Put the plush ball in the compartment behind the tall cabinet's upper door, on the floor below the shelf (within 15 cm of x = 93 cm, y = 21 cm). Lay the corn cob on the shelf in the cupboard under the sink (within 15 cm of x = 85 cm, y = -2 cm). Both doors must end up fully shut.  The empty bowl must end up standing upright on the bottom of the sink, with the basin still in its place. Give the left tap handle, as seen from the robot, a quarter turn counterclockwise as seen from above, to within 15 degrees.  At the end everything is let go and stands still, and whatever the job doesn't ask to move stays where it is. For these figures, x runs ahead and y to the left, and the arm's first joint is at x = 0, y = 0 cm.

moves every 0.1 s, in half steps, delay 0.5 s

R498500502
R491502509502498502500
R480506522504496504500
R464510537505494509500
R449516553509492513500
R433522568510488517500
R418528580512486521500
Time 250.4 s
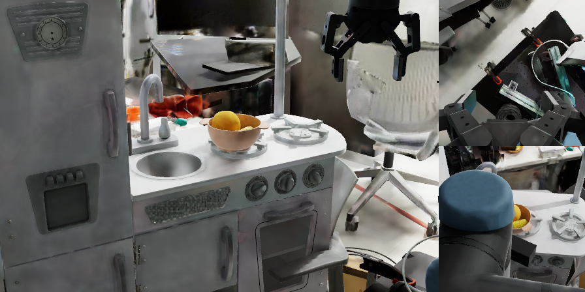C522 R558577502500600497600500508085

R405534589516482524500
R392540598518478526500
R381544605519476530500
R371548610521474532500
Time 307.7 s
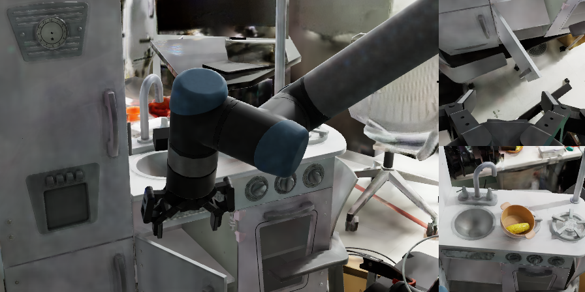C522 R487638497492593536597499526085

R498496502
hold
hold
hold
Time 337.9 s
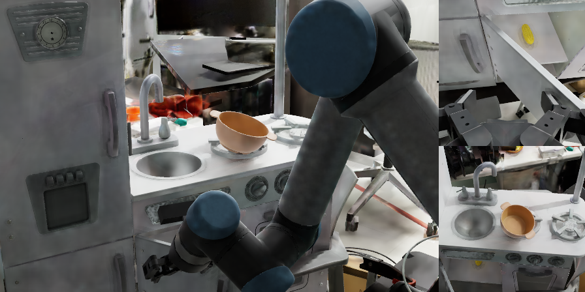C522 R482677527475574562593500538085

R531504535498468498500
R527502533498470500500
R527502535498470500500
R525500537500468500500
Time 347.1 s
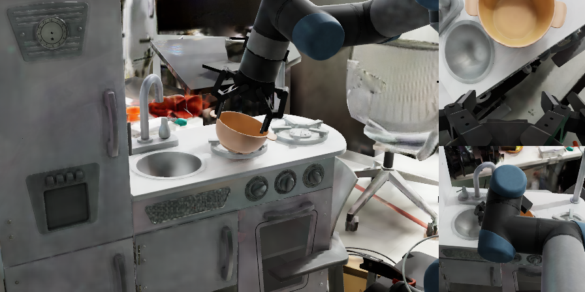C522 R512619571472595513592531475085

R537496550479572514500
R532494545481562512500
R528494539485552511500
R523492534487542509500
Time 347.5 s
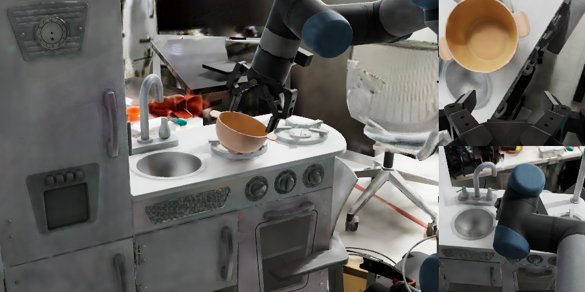C522 R518619578470595512573531439085

R516492526491530505500
R510492521496520504500
R505492515498512502500
R501492512500506502500
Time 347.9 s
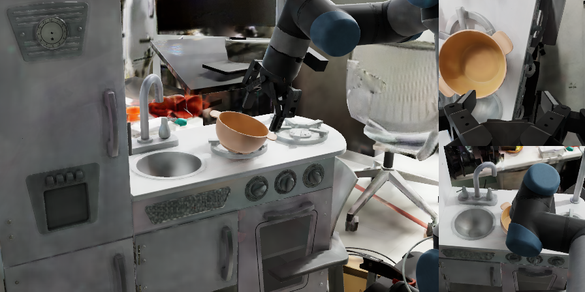C522 R522620582469594512553528420085

R501490510
R499490510
R499490510
R499492506
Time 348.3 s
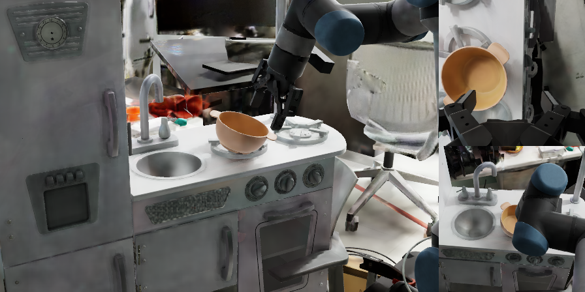C522 R524620585468594512540525412085

R500496504
hold
hold
hold
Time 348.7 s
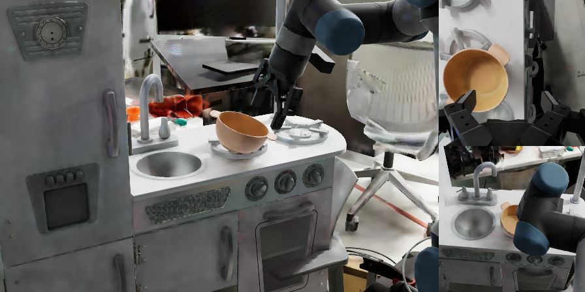C522 R524620586468594512538525411085

hold
hold
hold
hold
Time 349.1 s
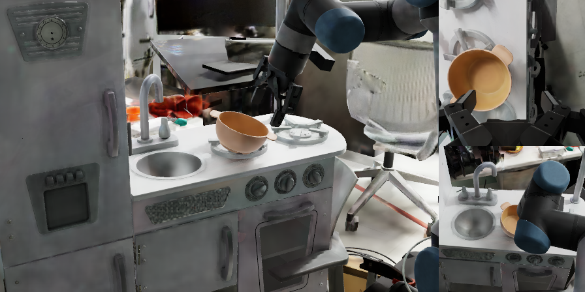C522 R524619586467594513538526411085

R496514500500500502460
R494524501500500504460
R490536503501502506460
R490546503501502508490
R492542501499502508460
R490546501499502506471
R488546501500500504484
R486550503498500502485
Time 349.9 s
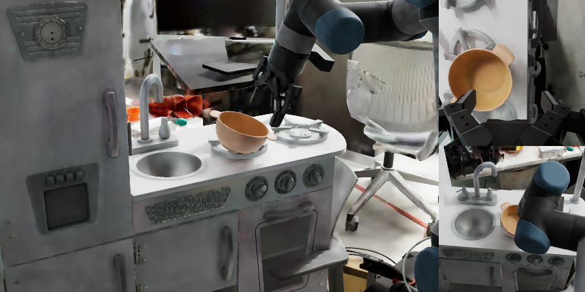C522 R524619587467593513538526411079

R484552502498500500494
R486544501
R490532497
R494522495
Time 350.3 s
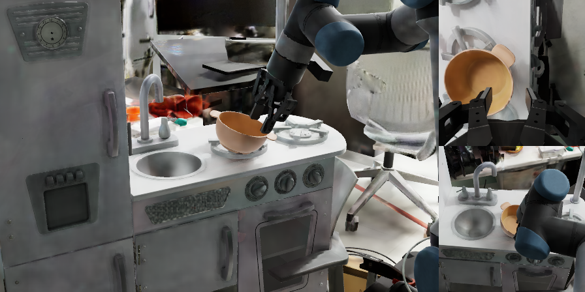C522 R522624588464592514537528411036

R497516494498500500470
R499512494498500500470
R499510492500500500470
R499508494
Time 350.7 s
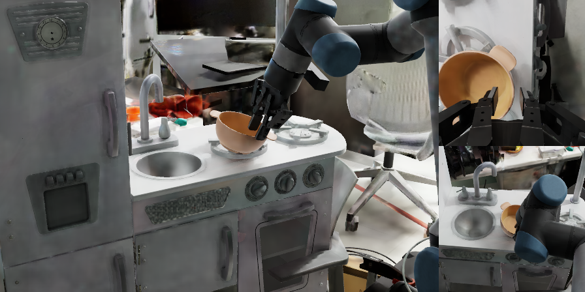C522 R521629589463592514537528411030

R499506494500500500482
R500502496500500500495
R500500498500500500495
R500498500500500500495
